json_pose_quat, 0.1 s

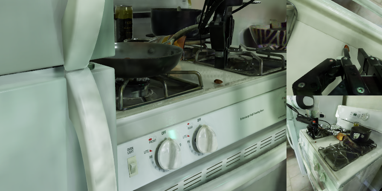R 447 178 51, -3 1 -100, -38 92 2, 22. Camera 57 775 194, 69 -66 -30, -69 -73 0
{"arm": {"position": [0.447, 0.178, 0.051], "rotation": [0.014, 0.196, -0.981, -0.008], "gripper": 0.022}}

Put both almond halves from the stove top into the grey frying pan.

{"arm": {"position": [0.454, 0.178, 0.050], "rotation": [0.009, 0.208, -0.978, -0.006]}}
